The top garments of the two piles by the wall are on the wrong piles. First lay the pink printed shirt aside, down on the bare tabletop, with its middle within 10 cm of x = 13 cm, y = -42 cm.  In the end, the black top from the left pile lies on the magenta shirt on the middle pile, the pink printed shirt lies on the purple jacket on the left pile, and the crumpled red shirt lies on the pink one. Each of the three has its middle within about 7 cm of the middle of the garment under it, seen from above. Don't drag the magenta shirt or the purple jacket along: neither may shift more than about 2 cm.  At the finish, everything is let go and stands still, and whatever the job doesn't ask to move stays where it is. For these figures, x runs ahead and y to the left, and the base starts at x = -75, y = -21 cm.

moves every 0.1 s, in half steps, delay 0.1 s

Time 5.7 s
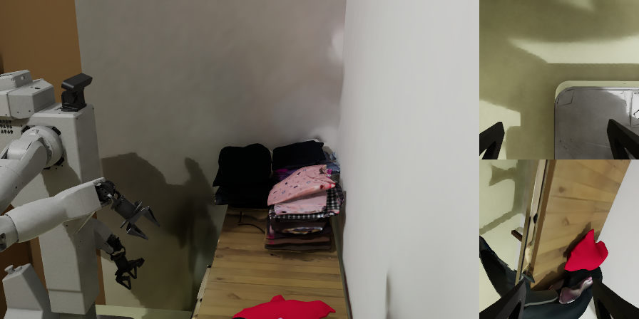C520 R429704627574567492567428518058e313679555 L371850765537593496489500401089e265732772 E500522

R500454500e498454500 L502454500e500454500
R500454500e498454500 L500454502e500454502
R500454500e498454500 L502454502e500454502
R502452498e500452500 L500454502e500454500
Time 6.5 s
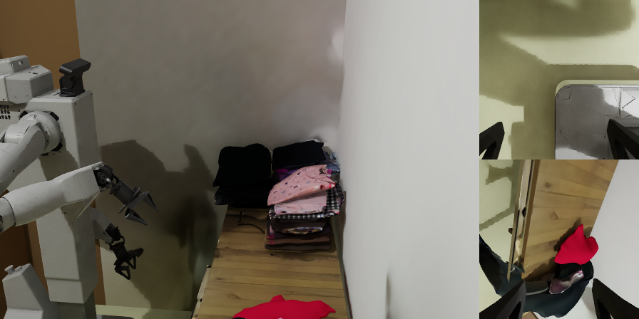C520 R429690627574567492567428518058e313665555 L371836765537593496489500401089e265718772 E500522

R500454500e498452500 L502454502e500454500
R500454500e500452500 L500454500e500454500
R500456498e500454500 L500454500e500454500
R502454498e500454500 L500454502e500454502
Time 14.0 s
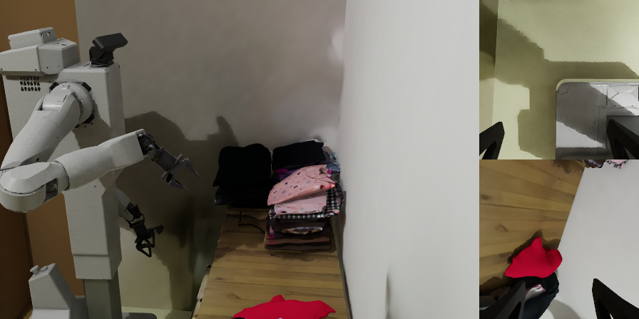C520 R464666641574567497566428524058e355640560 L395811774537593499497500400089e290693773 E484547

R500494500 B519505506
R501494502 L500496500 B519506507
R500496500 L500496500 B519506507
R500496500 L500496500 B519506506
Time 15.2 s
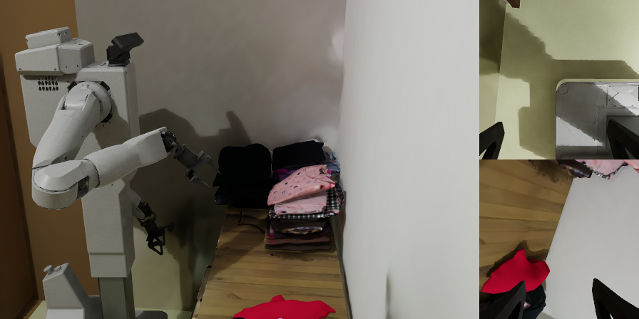C520 R482666649574567500565428526058e376640564 L408811779537593501501500400089e302693773 E484547

R500496500 L502496499 B519506506
R500496500 L500496500 B519506506
R500494500 L500496500 B519506506
R500496500 L500496500 B519505507
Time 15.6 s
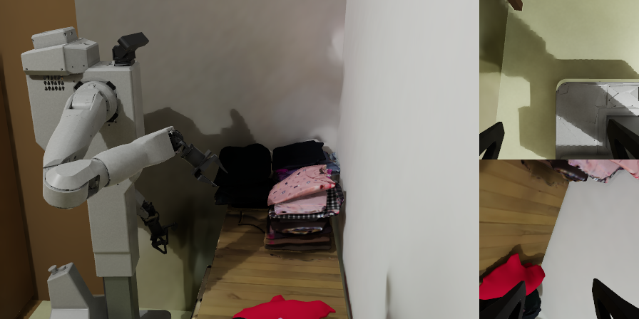C520 R487666652574567501564428527058e382640565 L412811781537593501502500400089e306693774 E484547

L500496500 B519505507
R500496500 L500496500 B519505506
R500496500 L500496500 B519506506
R500496500 L500496500 B519506506
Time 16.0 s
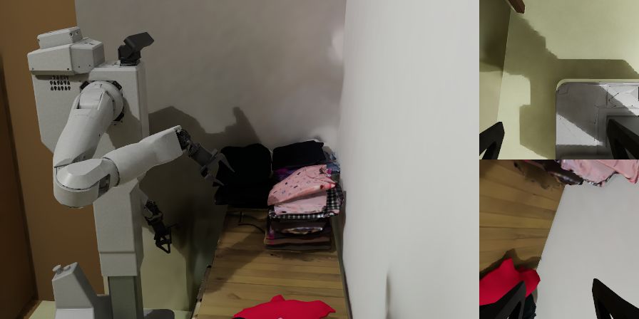C520 R493666655574567502564428528058e390640567 L416811783537593502504500400089e310693774 E484547

R500496500 L500496500 B519506506
R500496500 L500496500 B519506506
R500496500 L500496500 B519505506
R500496500 L500496500 B519505506
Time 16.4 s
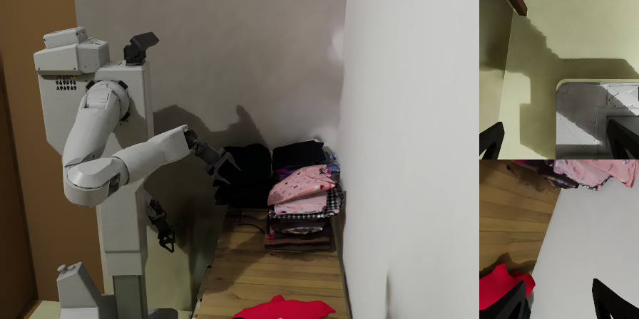C520 R500666659574567503564428529058e397640568 L420811785537593502505500400089e315693775 E484547

R500496500 L500496500 B519505506
R500496500 L500496500 B519506507
R500496500 L500494500 B519506507
R500494500 L500496500 B519506506
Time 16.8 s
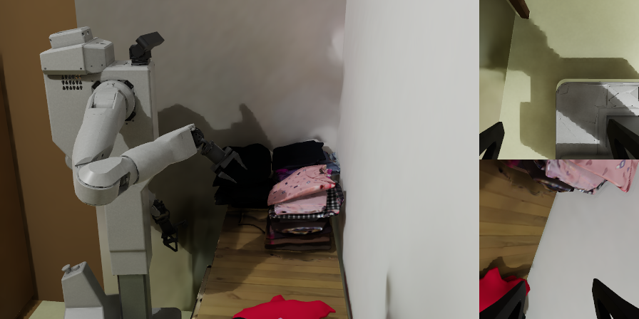C520 R504666661574567504563428530058e403640570 L424811787537593503506500400089e319693776 E484547

L500496500 B519506506
L500496500 B519505506
L500496500 B519505506
L500496500 B519505506
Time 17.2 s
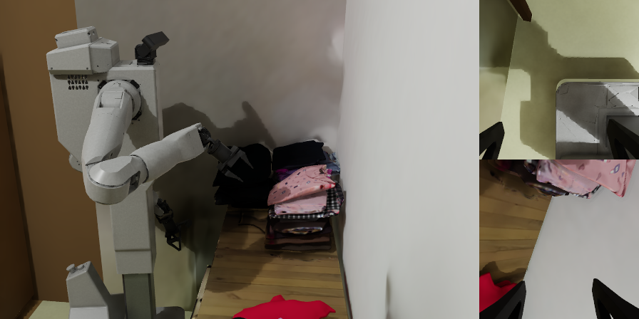C520 R510666664574567505563428530058e410640572 L428811789537593503508500400089e323693776 E484547

L500496500 B519506506
L500496500 B519506507
L500496500 B519506507
L500496500 B519506506
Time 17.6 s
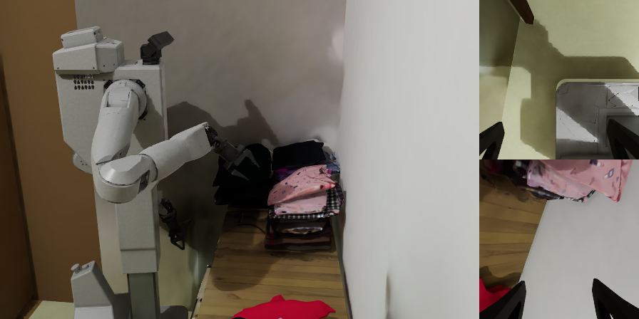C520 R516666668574567506562428531058e417640574 L432811791537593504509500400089e327693777 E484547

L500496500 B519505506
L500496500 B519505506
L500496500 B519505506
L500496500 B519506506
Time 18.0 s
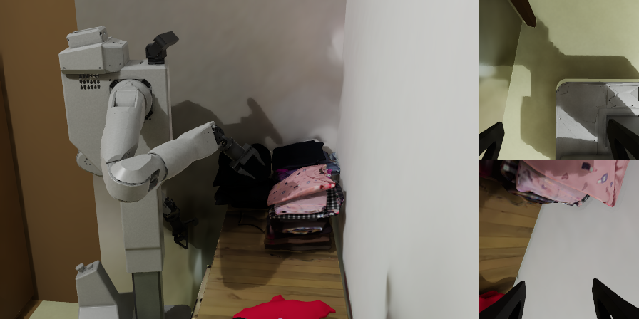C520 R522666671574567507562428532058e424640576 L436811793537593504511500401089e331693778 E484547

L500496500 B519506506
L500496500 B519506506
L500496500 B520506506
L500496500 B520505507
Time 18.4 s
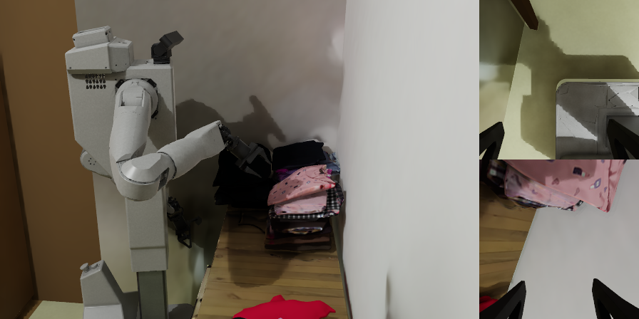C520 R527666675574567508561428533058e431640578 L440811796537593505512500401089e335693779 E484547

L500496500 B520505507
L500494500 B519505506
L500494500 B514504504
L500496500 B509503502
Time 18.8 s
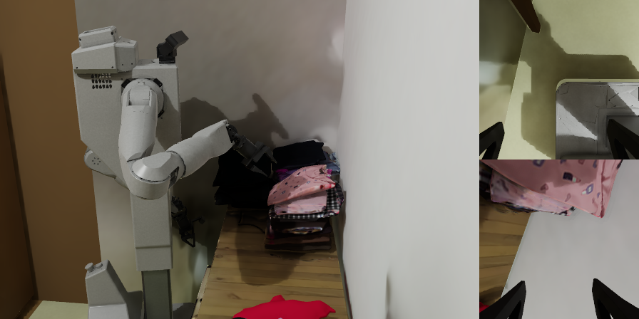C520 R532666678574567509561428534058e437640580 L443811798537593505513500401089e339693779 E484547

B505502501
L500496500
L500496500
L500496500
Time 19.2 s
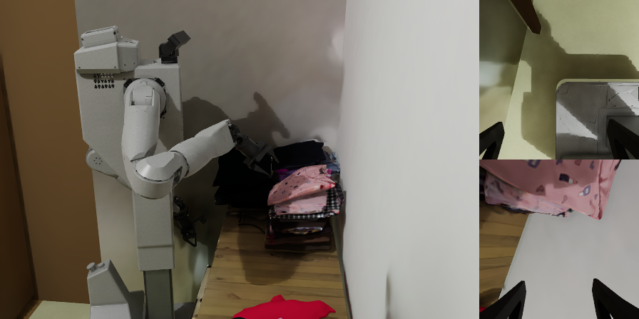C520 R534666679574567509561428534058e439640581 L444811798537593505513500401089e340693780 E484547

R514498528497494510500 L500496500
R528502557495488519500 L500496500
R555498605492476531500e637636614 L500496500
R581492646490468544500e692648661 L500496500
R594498679486458557500e736636697 L500496500
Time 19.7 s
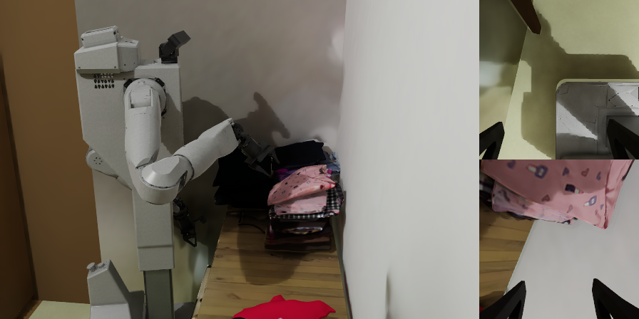C520 R535668682568572511565433537058e444646584 L444811798537593505513500401089e340693780 E484547

R606502711481450567500e771614731 L500496500
R615510732478446570500e785590745 L500496500
R622518753476442570500e795566761 L500496500
R621536760476444562500e782548755 L500496500
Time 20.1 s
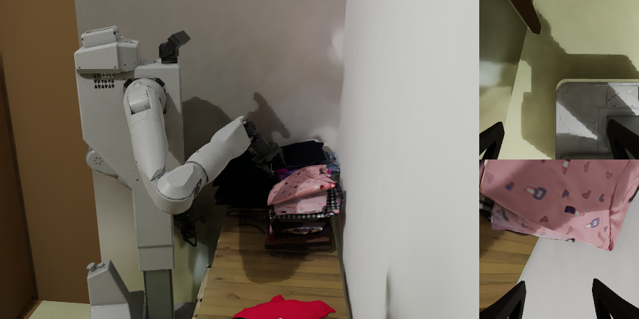C520 R542672690556581514572443541058e456658595 L444811798537593505513500401089e340693780 E484547

R622552764477448554500e765534749 L500496500
R612558749478452545500e742518727 L500496500
R601560730479456539500e717504706 L500496500
R585544702480460531500e687492678 L500496500
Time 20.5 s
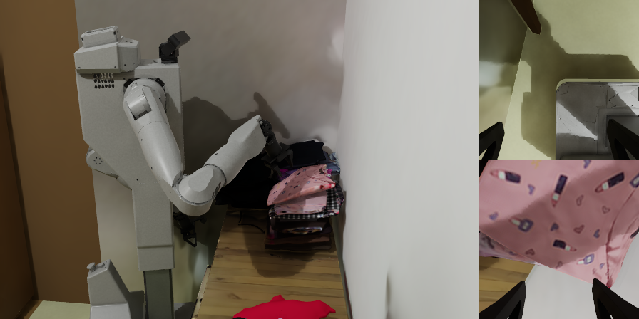C520 R549678702545587517574452547058e468663606 L445811798537593505513500401089e340693780 E484547

R570530670481466523500e656484650 L500496500
R556516638484472516500e626480622 L500496500
R541502605488480512500e594478594 L500496500
R528492571493486505500e563480562 L500496500
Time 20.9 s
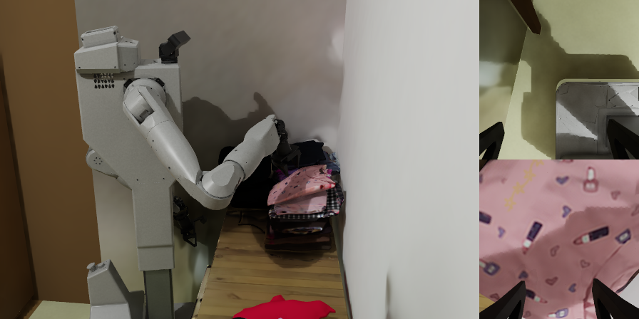C520 R555684718534593517573463558058e483664619 L445811798537593505513500401089e340693780 E484547

R517484536498494500500e531486532 L500496500
R507486509 L500496500
R501496496 L500496500
R499496496 L500496500
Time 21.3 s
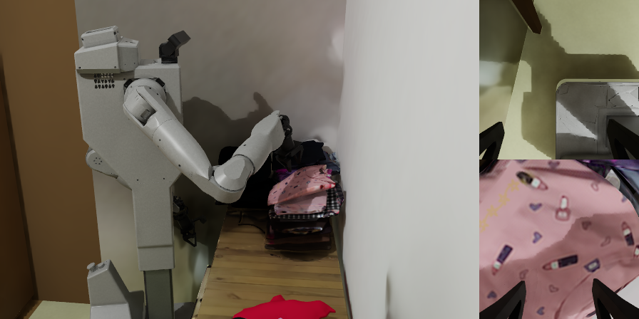C520 R558683727532593517570465562058e490663627 L444811799537593505514500401089e340693780 E484547

R499496496 L500496500
R501496496 L500496500
R502496498 L500496500
R500496500 L500496500
R500496500 L500496500
R500496500 L500496500
R500496500 L500496500
R500496500 L500496500
R500496500 L500496500
R500496500 L500496500
L500496500
L500496500
R500496500 L500496500
R500496500 L500496500
L500496500
L500496500
R502502502 L500496500
R502508502 L500496500
R503512504 L500496500
R501514504e507478491 L500496500
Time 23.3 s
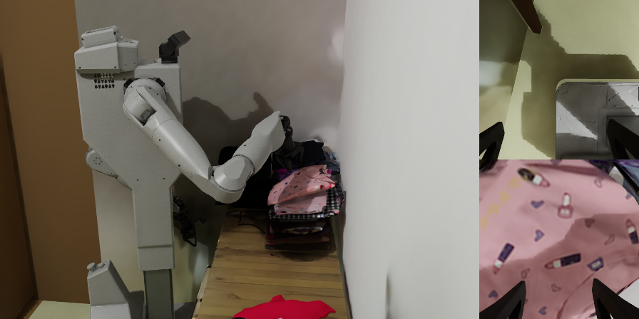C520 R558684726531594516571466562058e490663627 L444811799537593505514500401089e340693780 E484547

R501512504e509474489 L500496500
R504508499 L500496500
R514498498 L500496500
R510504503 L500496500
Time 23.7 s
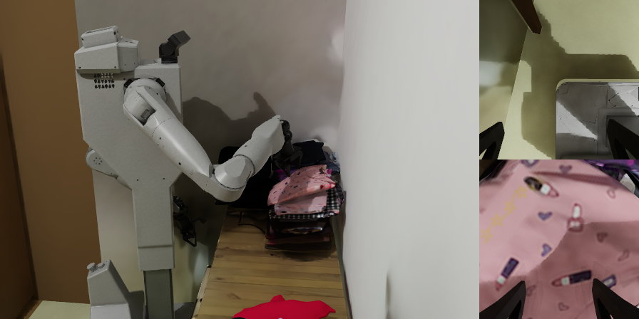C520 R557689727530594516571467563058e490661626 L444811799537593505514500401089e340693780 E484547

R503506504e505482495 L500496500
R505508503e507480495 L500496500
R506506501 L500496500
R512504500 L500496500
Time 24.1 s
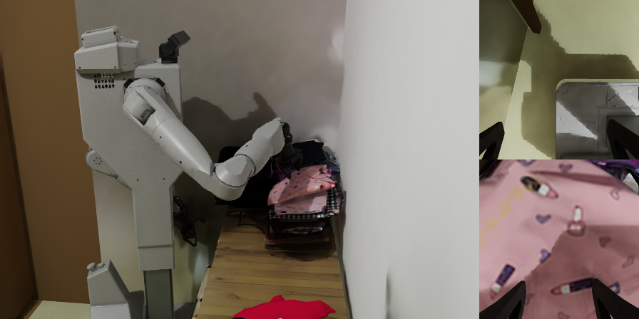C520 R558692727530594516570467563058e491660625 L444811799537593505514500401089e340693780 E484547

R508506503 L500496500
R509508505 L500496500
R510510503 L500496500
R514510502e504490499 L500496500
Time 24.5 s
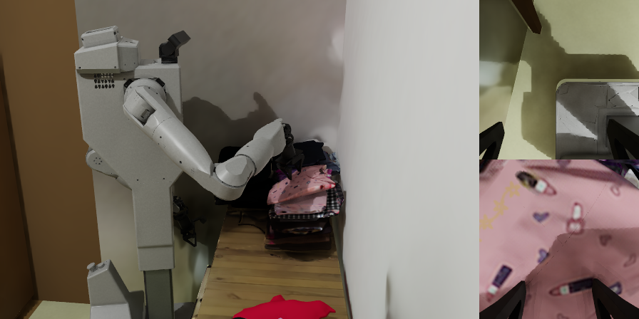C520 R559692727530594516571467562058e491660625 L444811799537593505514500401089e340693780 E484547

R500500500500500500500 L500496500
R500500500 L500496500
L500496500
L500496500
